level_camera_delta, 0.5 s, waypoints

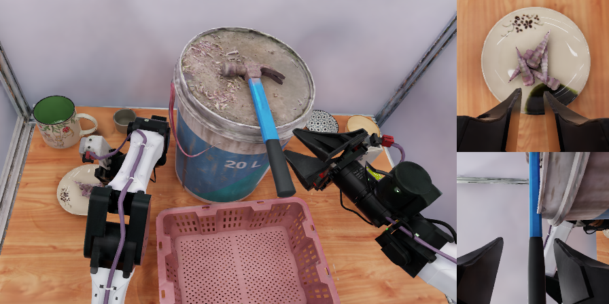R 205 488 378, -61 -1 79, 0 100 2, 61. L -178 812 441, -78 62 -5, -7 -2 100, 28. Camera 867, 13 81 57, 99 -16 0

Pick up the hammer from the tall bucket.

R500503500499500499499 L491494491496500505499
